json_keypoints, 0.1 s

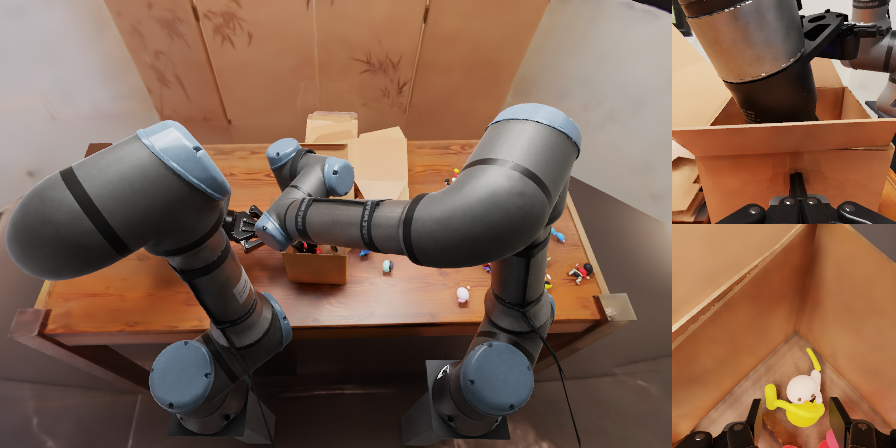R 329 34 49, -31 -28 -91, -69 72 2, 55. L 353 143 116, -2 -96 -27, -100 1 4, 0. Camera -159 7 983, 53 0 -85, 1 -100 0
{"right": {"points": [366.7, 67.1, 158.3, 355.3, 6.8, 48.6, 303.6, 60.9, 49.8]}, "left": {"points": [354.9, 258.6, 149.0, 342.9, 143.1, 116.8, 362.9, 143.0, 116.1]}}

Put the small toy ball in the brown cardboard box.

{"right": {"points": [367.2, 68.4, 161.6, 355.9, 8.5, 51.8, 304.5, 62.3, 52.9]}, "left": {"points": [354.8, 258.5, 148.8, 342.7, 143.0, 116.7, 362.8, 142.9, 116.0]}}
